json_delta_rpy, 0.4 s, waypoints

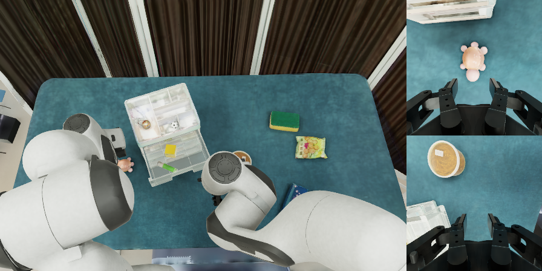R 306 52 175, 21 7 -98, -97 -13 -22, 34. L 416 412 91, 10 3 -99, -95 -30 -11, 50. Camera -15 56 1129, 46 3 -89, 2 -100 -2

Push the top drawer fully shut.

{"right": {"position": {"x": 35.5, "y": 29.9, "z": -6.2}, "rotation": {"roll": 2.4, "pitch": -4.1, "yaw": -0.1}}, "left": {"position": {"x": 0.0, "y": 0.0, "z": -0.1}, "grip": 0.58}}
